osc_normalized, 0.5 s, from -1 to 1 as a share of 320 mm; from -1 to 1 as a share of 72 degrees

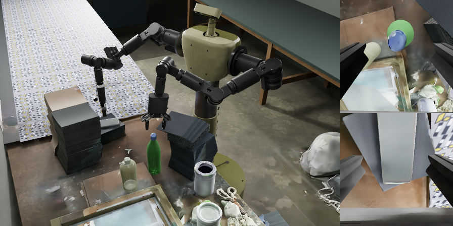R 448 -442 176, 0 0 -100, -53 -85 0, 76. L 477 25 300, 9 -8 -99, -81 57 -12, 75. Camera 1502 1047 1385, -61 -55 -56, -67 74 0

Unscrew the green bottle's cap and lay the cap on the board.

[0.000, 0.000, 0.000, 0.000, 0.000, 0.000, -1.00, -0.016, 0.001, -0.004, 0.014, 0.000, -0.025, -1.00]
